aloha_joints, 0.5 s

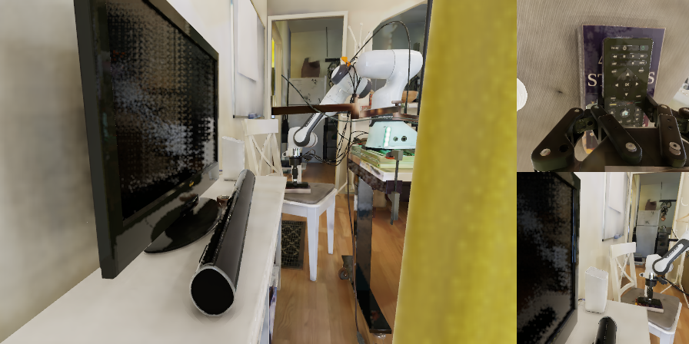R joints -84 81 31 -87 -52 144 -25, 346 -425 -100, -2 20 -98, 3 98 20, 55. Camera 403 1216 319, 10 -97 -21, -99 -10 0
[-1.472, 1.422, 0.534, -1.521, -0.907, 2.505, -0.445, 0.63]

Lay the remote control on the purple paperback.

[-1.470, 1.415, 0.528, -1.532, -0.905, 2.511, -0.441, 0.89]
